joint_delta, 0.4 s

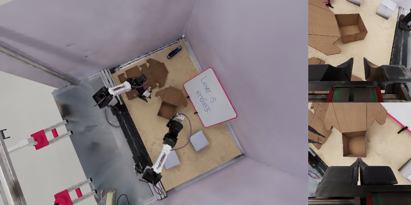R joints 33 98 78 -26 -15 1, 352 -24 158, 41 58 -70, 66 -72 -21, 0. L joints 8 81 40 -28 63 55, 265 199 99, 27 -86 -42, -91 -38 19, 37. Camera 236 43 1490, 4 8 -100, 89 -45 0

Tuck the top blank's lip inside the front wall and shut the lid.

R551445464513572511500 L568583534573607312501
